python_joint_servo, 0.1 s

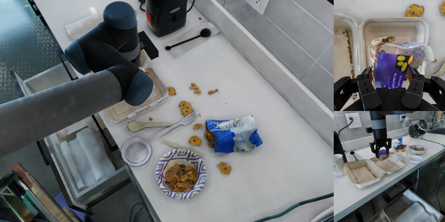R joints -183 -75 102 -117 -90 16, 565 106 81, 0 0 -100, -32 -95 0, 59. Camera 265 -299 815, 35 30 -89, 65 -76 0
arm.servo_j([-3.191, -1.312, 1.777, -2.034, -1.570, 0.281])
arm.gripper.move(0.059)

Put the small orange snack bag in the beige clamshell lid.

arm.servo_j([-3.178, -1.293, 1.875, -2.147, -1.570, 0.294])
arm.gripper.move(0.030)
